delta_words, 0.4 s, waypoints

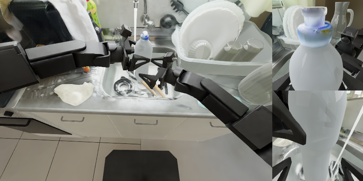R 41 393 341, -85 10 52, 52 0 85, 94. L 28 331 354, 95 22 23, 24 2 -97, 63. Base. Camera 649, -1 86 50, 100 1 0

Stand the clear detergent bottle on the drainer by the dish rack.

R left 5 away 2 tipaway 0 open 1 L right 13 up 1 near 5 cw 1 close 41 B500500500
